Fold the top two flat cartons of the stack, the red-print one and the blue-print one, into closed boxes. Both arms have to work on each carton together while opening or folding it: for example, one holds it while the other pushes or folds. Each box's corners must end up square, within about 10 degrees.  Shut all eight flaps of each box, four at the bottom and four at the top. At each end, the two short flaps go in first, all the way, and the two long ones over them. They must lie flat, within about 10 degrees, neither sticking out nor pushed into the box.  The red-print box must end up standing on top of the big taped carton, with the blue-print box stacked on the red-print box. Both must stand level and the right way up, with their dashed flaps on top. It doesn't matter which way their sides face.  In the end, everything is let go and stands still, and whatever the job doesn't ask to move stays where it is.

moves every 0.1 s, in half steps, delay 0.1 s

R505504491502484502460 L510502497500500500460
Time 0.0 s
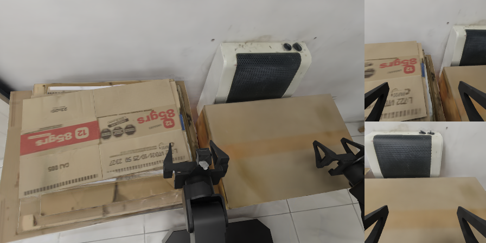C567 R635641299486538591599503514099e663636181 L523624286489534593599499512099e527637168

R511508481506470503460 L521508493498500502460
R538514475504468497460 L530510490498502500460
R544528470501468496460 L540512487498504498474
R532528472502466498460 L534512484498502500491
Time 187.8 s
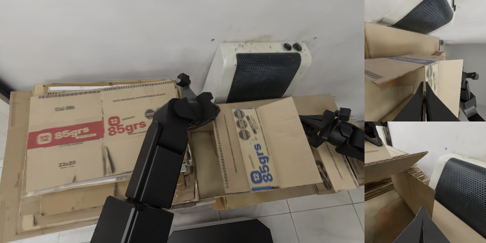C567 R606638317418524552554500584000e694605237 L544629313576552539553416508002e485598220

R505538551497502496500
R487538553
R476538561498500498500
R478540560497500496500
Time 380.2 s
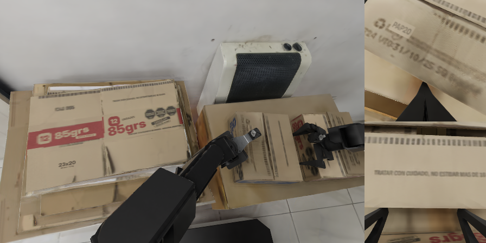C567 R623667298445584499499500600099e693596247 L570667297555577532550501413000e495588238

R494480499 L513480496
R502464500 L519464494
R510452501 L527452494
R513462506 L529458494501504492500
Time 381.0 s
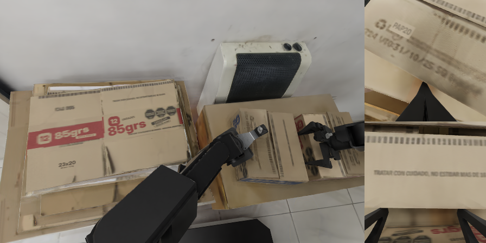C567 R624662297446584499499501600099e696594246 L571661298554578533550502413000e494586238

R497486508 L513492490
R497486508 L513492490
R497486508 L513492490
R497486508 L513492490
R497486508 L513492490
R497486508 L513492490
R497486508 L515492490
R497486508 L513492490
R501470508 L518478488499502494500
R505454511 L522464487501502492500
R510432513 L528442488504502488500
R516420518506498503500 L534430488502504488500
R516416518506498503500 L534424488502504488500
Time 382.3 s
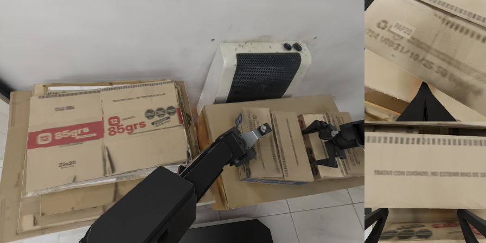C567 R625656296446584497499503600099e698592246 L572656297555577534551502414000e492585238

R516418516506498501500 L534426490503504490500
R527418512506496501500 L546424488503504490500
R539418509506496501500 L558422490501504490500
R559432512506498499500 L578432488504504486500
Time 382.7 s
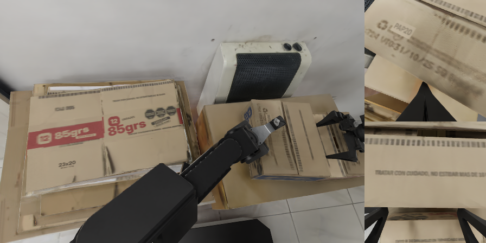C567 R629642298444583497499502600099e703585246 L576644298556575535551502414000e491582238

R573452512504498497500 L592444492506504485500
R555474507 L574466488504506488500
R559488512 L577480486504506488500
R563494511502498500500 L582492491504504488500
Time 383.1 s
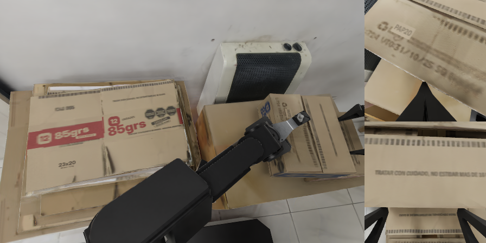C567 R640634299445583498497501600099e708578244 L587636299560571538552502415000e495582241

R557496514 L577494486501506490500
R562490520 L579502484499504490500
R561488514 L578508488500502488500
R548490515502502502500 L567512483499502490500
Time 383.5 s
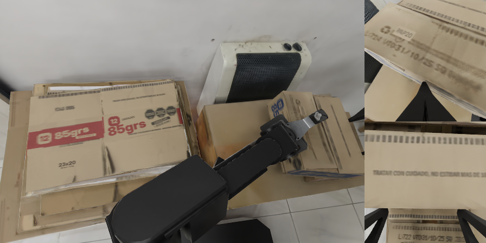C567 R650635300446584496494501600099e711577242 L597633300563566541553503415000e501584244

R556490516 L573512482499502492500
R561490514 L579512484499502490500
R548492515e508476501 L567514483497504492500
R549494513500502502500e508474503 L567516485497502492500
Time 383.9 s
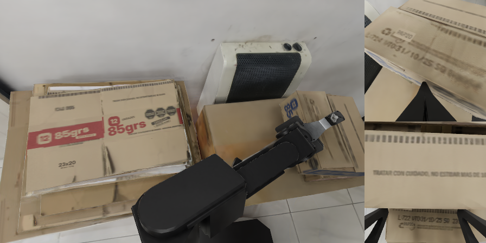C567 R662635301445584497495500600099e712576240 L609633301565562543553503415000e509587247

R559492508500494498500 L577514486499500490500
R544486520 L565518485497502494500
R540482519503504504500 L556522489497500494500
R542480516505498507500e508444513 L557522494499498494500
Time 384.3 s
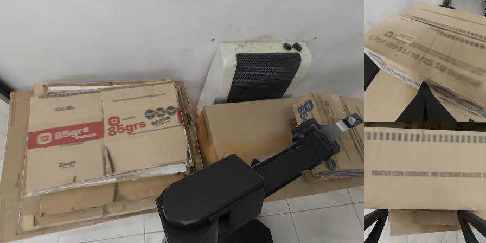C567 R672636301446584495494502600099e713572240 L620632301569558545553502415000e518590249

R542480516e508436515 L562520486497500494500
R543486508 L557522479497504494500
R535498509 L551524483499502494500
R531498506 L549528484
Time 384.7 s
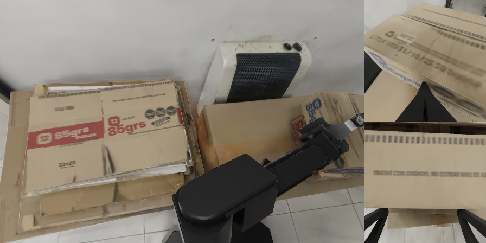C567 R680635303445583496494501600099e714565242 L628632303570554547555503416000e524592250

R529496506e496466514 L545526480497502496500
R521490509e496468512 L535522479497504496500
R515488508 L530526476494504497500
R511494508502498502500 L525530479494502499500
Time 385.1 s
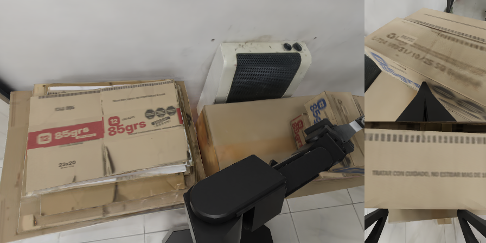C567 R685637303445584495493502600099e714560245 L632633303571552548555502417000e529594250

R513498508 L527532477494502501500
R511498512 L525534479494502501500
R507498511 L520534485
R503498510 L516536486
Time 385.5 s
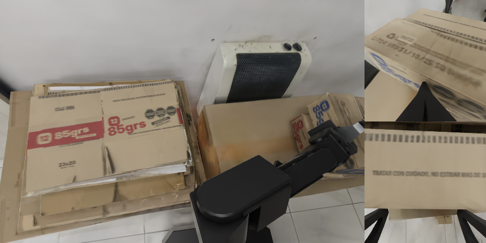C567 R688638303445583495493502600099e713560245 L636634302571552548555502416000e532594251

R496494512 L510532485
R490492513 L504530484
R488490513 L504528484
R488490513 L504528484
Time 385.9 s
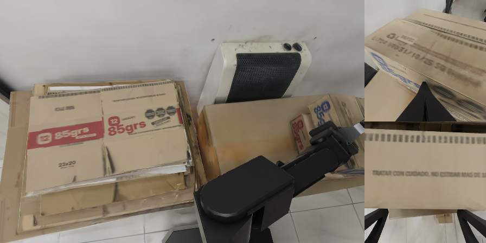C567 R690639303445584495494502600099e713560245 L637635302571552548555502416000e533594251

R488490513 L504528484
R488490513 L504528484
R488490513 L504528484
R488490513 L504526484
R488490513 L504526484
R490490513 L504526484
R488490513 L504526484
R488490511 L504526484
R488490511 L504526484
R488492513 L502534484
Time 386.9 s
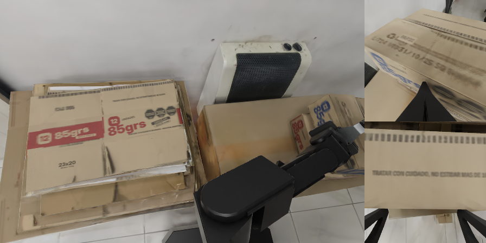C567 R690639303445584495494502600099e713560246 L637635302571552548555502416000e533595251

R486494512 L502540482
R486496514 L503546480
R486498512 L503550480
R486500512 L503548480
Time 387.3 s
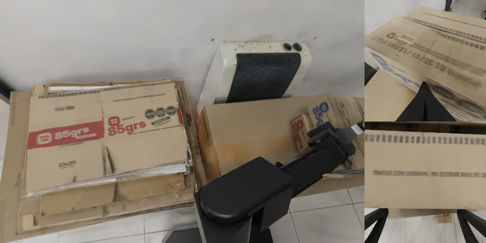C567 R690640304445584495494502600099e712560246 L637637302571551548555502416000e533595250

R486498512 L503544480
R489500509 L505536480
R489500509 L507536481
R489500509e490490511 L506536483
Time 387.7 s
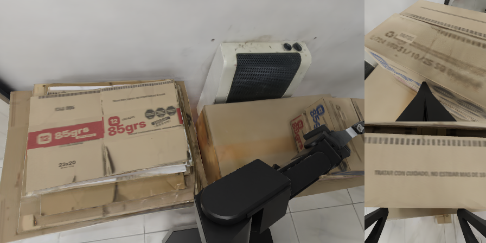C567 R689640304445584495494501600099e712560247 L637641302571552548555502416000e534597249

R489502507e490490513 L506534483
R487494508 L506528483
R488492511 L506522485
R488492511 L506520485
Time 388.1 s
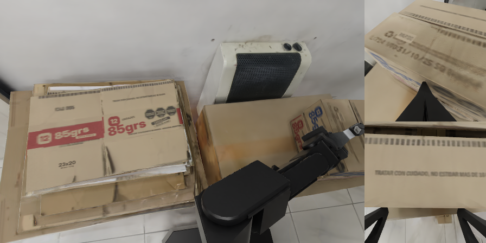C567 R689641304446584495493502600099e711559248 L637643301571552547555501416000e534597249

R489492509 L506520485
R488492511 L506520485
R488492511 L506520485
R488492511 L506520485
R489492509 L506520485
R489492509 L506520485
R489492509 L506520485
R489492509 L506520485
R489492509 L506520485
R489492509 L506520485
R487494508 L506522485
R487496508 L504522484
R487498508 L504524484
R487500508 L504526486
R485502508 L502528486
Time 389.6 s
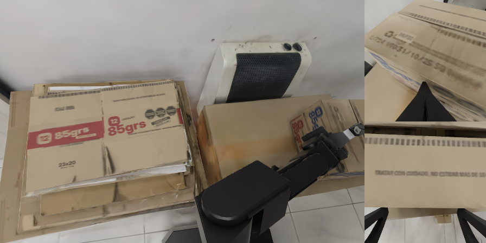C567 R689641305446584495493501600099e711559248 L637643301571552547555502416000e534597249

R485504506 L502528486
R487504504 L504526484
R488506502 L504526484
R488506502 L504526484
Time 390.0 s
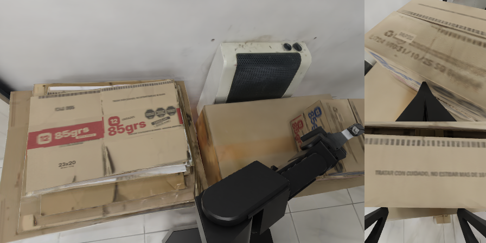C567 R689642305445584496494500600099e710560249 L636644301571552547555502416000e534598249

R488508502 L504526484
R488508500 L504526484
R488506498 L504524484
R488506496 L504522484
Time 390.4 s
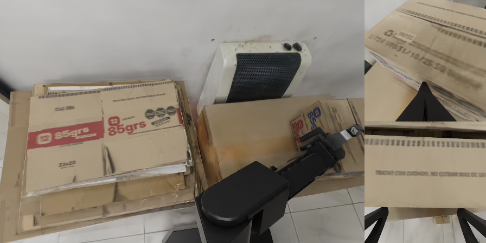C567 R689642306445584497494500600099e710560249 L636645301571552547555502416000e534598249

R488506498 L504520486
R488506498 L504520486
R488506496 L504520486
R488506496 L504520486
R488506496 L504520486
R488506498 L504520486
R488506498 L504518486
R488506496 L504520486
R488506498 L504520486
R488506498 L504520486
R488508496 L504520486
R488510496 L504520486
R488512496 L506520487
R488514496 L504520488
R489514494 L504520488
R491514495 L506518487
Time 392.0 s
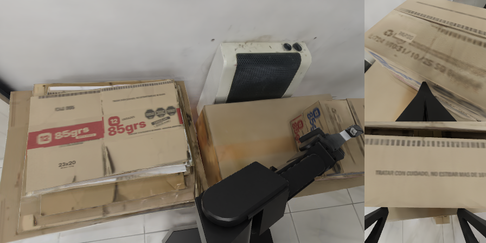C567 R688643306445584497494500600099e710560249 L636645301571553547555501416000e534598249

R491512495 L506518487
R490510497 L506518487
R490508497 L506518487
R490508497 L506518487
R490508497 L506518487
R490508497 L506518487
R491508495 L506518487
R491508495 L506518487
R490508497 L506518487
R490508497 L506518487
R490508497 L506518487
R490508497 L506518487
R490508497 L506518487
R491508495 L506518489
R491510495 L506518489
R491512495 L506520489
R491512495 L506518489
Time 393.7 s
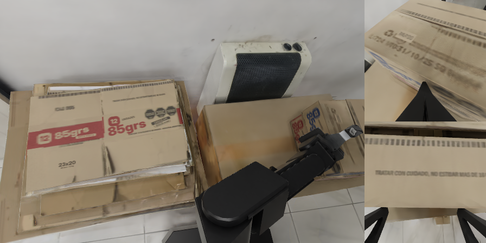C567 R689644306445583497494500600099e709561249 L636646301571552547555501416000e534598249

R490510497 L503518490
R492510497 L503518490
R492510497 L503518490
R492510497 L506518489
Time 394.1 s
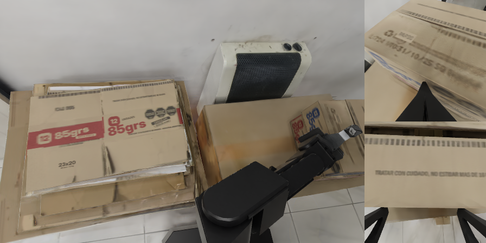C567 R688644306445583497494500600099e709561249 L636646301571552547555501416000e534598249

R493508495 L506516489
R493508495 L506518489
R493508495 L506516489
R493508495 L506516489
R493508495 L506516489
R493508495 L506516489
R493508495 L506516489
R493508495 L506516489
R493508495 L506516489
R492508497 L506516489
R492506497 L506516489
R492508497 L504516488
R494506497 L503514490
R494506497 L503514490
R494506497 L503514492
R496506499 L501512492
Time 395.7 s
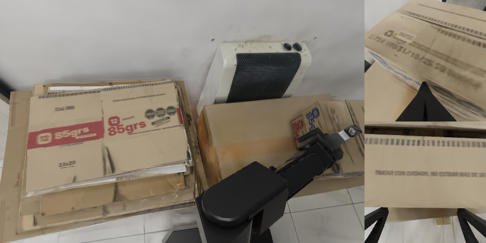C567 R688645306445583496494500600099e709561249 L636646301571552547554501416000e534598249

R496506499 L501512492
R496506499 L501512494
R498504500 L499510494
R498504500 L499510494
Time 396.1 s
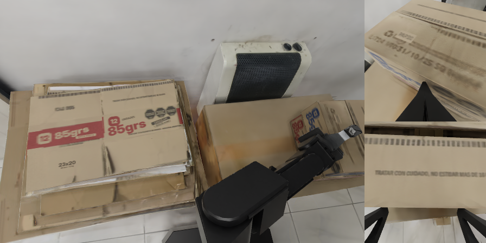C567 R689645306444583496493500600099e709561250 L636646301571553547554501416000e534598249

R500504500 L499510496
L497510496
R502502502 L497510496
L497512496
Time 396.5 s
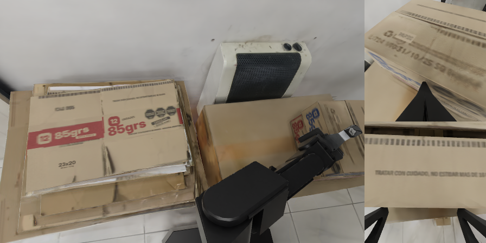C567 R689645306444583496493500600099e709561250 L636646301571553547554501416000e534598249

L497510496
L497512496
L497512496
L495512495
L494508497
L494508499
L496508497
L496508499
L496508497
L496508499
L494508497
L496508497
L496508497
L494508499
L494508499
L494506499
R502500502 L494504499
L492504499
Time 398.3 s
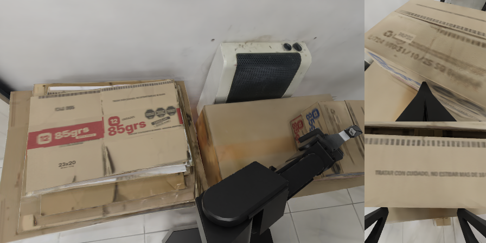C567 R689645306444583496493500600099e708561250 L636646301571553546554501416000e534598249

R504500503 L492502499
R504500503 L492500497
R506500503 L488500498
R508500503 L486500500
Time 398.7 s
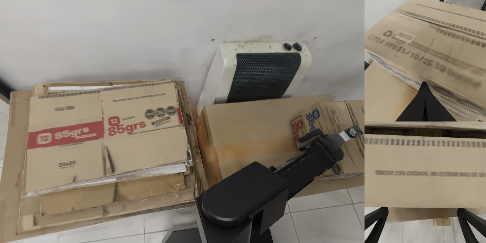C567 R689645306444583496493500600099e708561250 L636646300571553546553501415000e534598249

R510500503 L484502502
R510500503 L479504503
R518498502 L471504502
R526496503 L464504501
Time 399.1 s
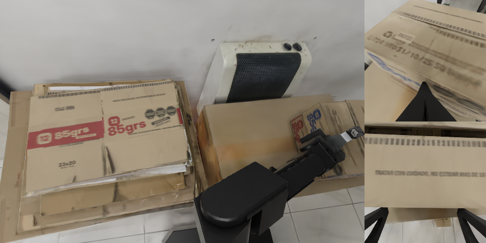C567 R689645306443582495492500600099e708561251 L636645299572553545553501415000e533598248

R536480503 L444500494
R548464502501504492500 L425496490
R552452501503508494500 L413496486500494502500
R553452493503510496500 L404506491497492504500
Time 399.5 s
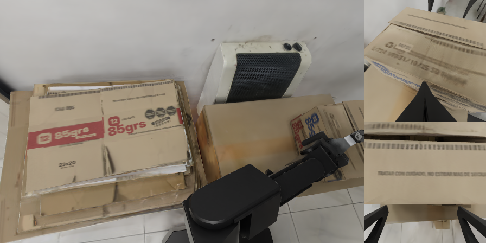C567 R687642307442581494489500599099e707560252 L633640295575550544550500414000e527598247

R565454485500512498500 L407510485497492506500
R567452485502514498500 L414506482497494506500
R560456490503512496500 L416504479497490504500
R550464489502512498500 L420506481498486502500
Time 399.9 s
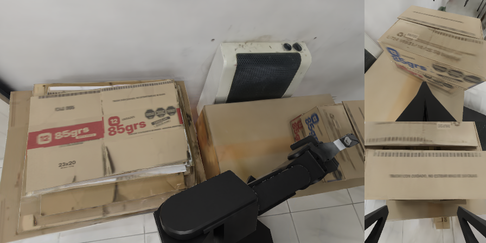C567 R689635306440580494491501600099e710556249 L622637291574550545551501414000e515597244

R548470490503512496500 L430510478498486502500
R547478492502510498500 L447518489497490504500
R551480493503510496500e519476482 L452514494497490504500
R553482493501512494500 L448514499499488504500
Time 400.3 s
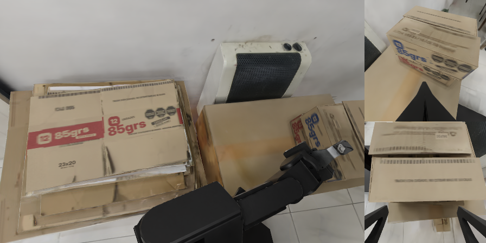C567 R689631305437578495493500600099e712554247 L616635286573549547555500416000e508599239

R556482489501512494500 L444518496499488504500
R556488487501510492500 L446524497497490506500
R554488487501510494500 L452520500497490506500
R550486491501510494500 L453518504497490504500
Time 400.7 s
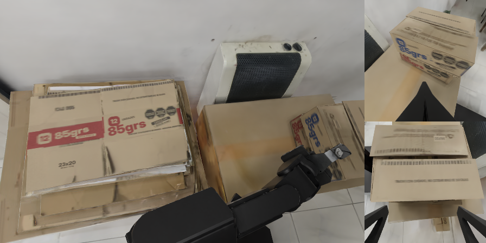C567 R689629305437578496493500600099e712552247 L612633284572548550557500418000e505599237

R550486491501512494500 L451520502497490504500
R550484491503512496500 L449524501497488506500
R552486491503510496500 L455524504497490506500
R552490491501510494500e514480484 L463524507497492506500
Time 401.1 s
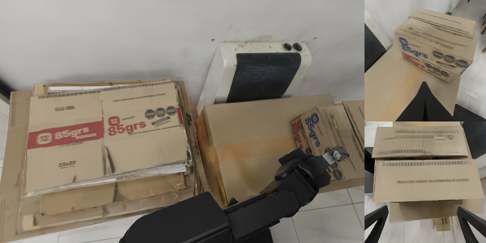C567 R689628305437577496494501600099e713552247 L610632283572547551558499419000e503600235

R549492493501510494500e512480485 L462524509497492508500
R551494493501510492500 L462524509497492508500
R554498491501510492500 L464524511497492506500
R552498489501510494500 L464526511497492506500
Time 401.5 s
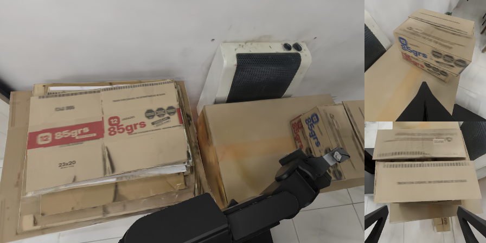C567 R689627305436577496495500600099e713550247 L610632282572547551559499419000e503600235

R542498491501508496500 L468524510497494506500
R527500496 L483514506
R510500501 L491508507
R504498503 L493506505
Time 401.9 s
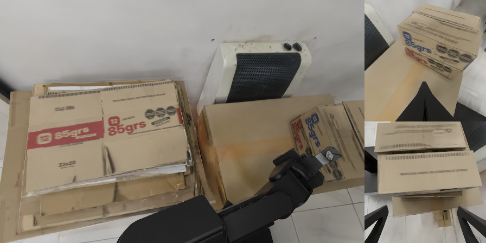C567 R695627304438578499498500600099e715550245 L606634283570549552560499420000e501600234

R504498501 L495506505
L498504502
L498502502
hold
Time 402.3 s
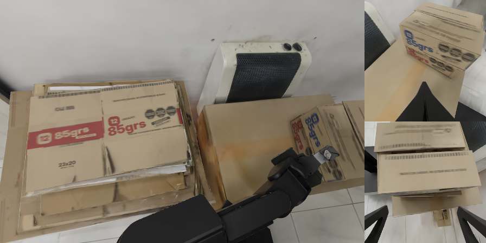C567 R695627304438578499498500600099e715549245 L606635284569549553561500421000e500599234

hold
L481496489500498500540
L464494479500498500540
L460490470500498500540
L474484468500500498540
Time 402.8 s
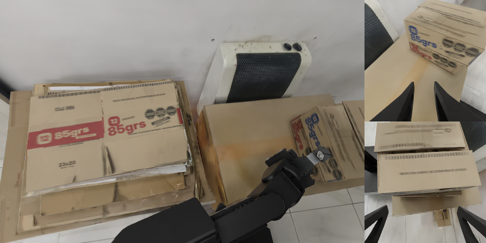C567 R695627304438578499499500600099e715549245 L600636283567551555563501422034e497599231

L490480470501502496540
L499482478501502496540
L494488483501502496529
L496488483503502496515
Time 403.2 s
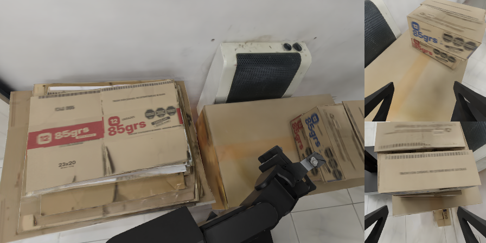C567 R695627304438578499499500600099e715549245 L596635280566550555564500423090e492598228

L492488483500500498505
L494488481
L496486481
L496488483
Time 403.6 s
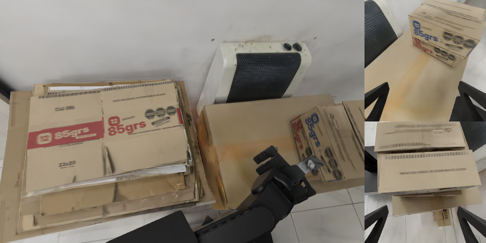C567 R695627304438578499499500600099e715549245 L593634278566550556564501423099e490598226

L498490484
L504490486
L508490489
L509490491
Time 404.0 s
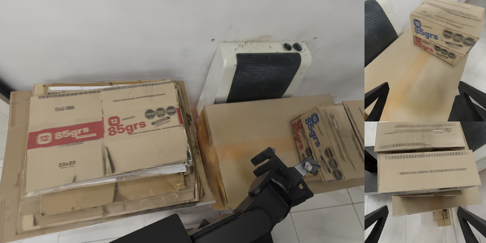C567 R695627304438578499499500600099e715549245 L591634277566551556564501424099e489597225

L509490491
L507492495
L504496497
hold
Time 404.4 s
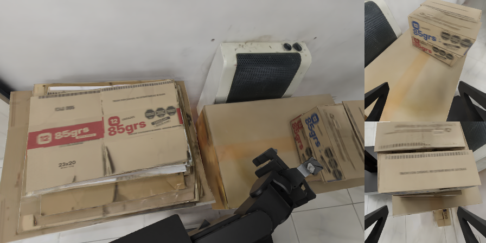C567 R695627304438578499499500600099e715549245 L592633276567550555564500423099e488597225

hold
hold
hold
hold
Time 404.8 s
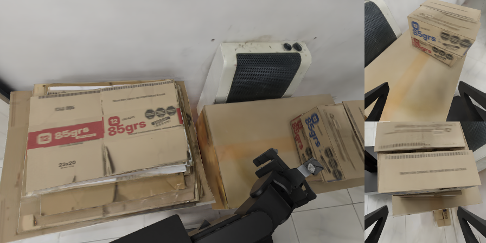C567 R695627304438579499499500600099e715549245 L592633276567550555564500423099e488597225

hold
hold
hold
hold
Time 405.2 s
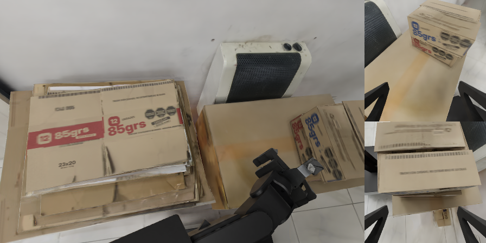C567 R695627304438579499499500600099e715549245 L592633276567550555564500423099e488597225

hold
hold
hold
hold
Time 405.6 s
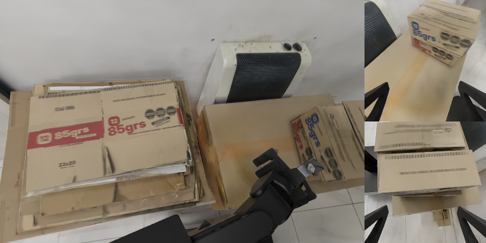C567 R695627304438579499499500600099e715549245 L592633276567550555564500423099e488597225

done
